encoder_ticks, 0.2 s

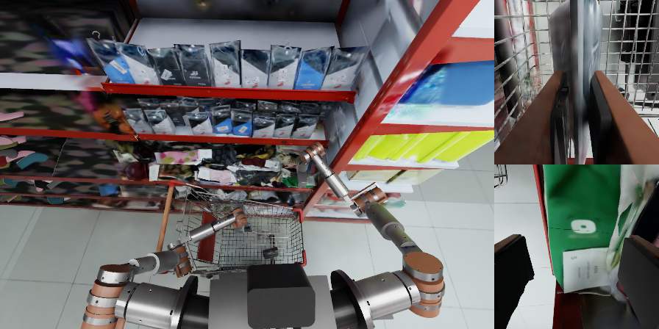R joints -45 75 61 -70 23 105 -54, 546 -264 394, 8 -15 -99, 99 -8 9, 50. L joints -104 -101 143 -72 -9 82 29, 352 72 213, -1 -11 -99, -100 8 0, 10. Camera 25 55 1538, 48 -2 -88, -4 -100 0
1535,2905,2746,1251,2305,3246,1438,50,861,901,3676,1234,1947,2977,2377,10

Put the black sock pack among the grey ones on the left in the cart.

1535,2905,2746,1251,2305,3246,1438,50,861,900,3676,1240,1947,2971,2378,10
